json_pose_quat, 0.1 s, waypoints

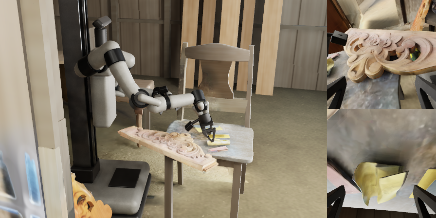R 549 -69 47, 33 4 -94, -13 99 0, 89. L 315 106 111, 3 -96 -26, -95 6 -31, 89. Camera 479 -1818 827, -9 93 -34, 100 10 0
{"right": {"position": [0.549, -0.069, 0.047], "rotation": [0.167, -0.065, 0.984, 0.010], "gripper": 0.089}, "left": {"position": [0.315, 0.106, 0.111], "rotation": [0.347, 0.472, -0.639, 0.499], "gripper": 0.089}}

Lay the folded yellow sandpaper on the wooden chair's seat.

{"right": {"position": [0.563, -0.066, 0.016], "rotation": [0.174, -0.057, 0.983, 0.016]}, "left": {"position": [0.316, 0.106, 0.112], "rotation": [0.348, 0.473, -0.641, 0.495]}}
